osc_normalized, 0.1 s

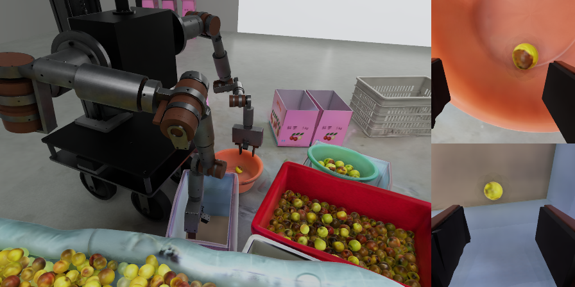R 412 -213 166, -2 -14 -99, 35 -93 12, 47. L 425 321 158, 5 -2 -100, -99 -10 -5, 58. Base. Camera 742 -725 952, -35 75 -56, 90 43 0

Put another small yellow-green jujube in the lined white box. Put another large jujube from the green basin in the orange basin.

[0.015, 0.006, 0.032, 0.000, 0.000, 0.000, -0.29, 0.028, -0.003, 0.023, -0.009, -0.003, 0.019, -0.60, 0.000, 0.000, 0.000]
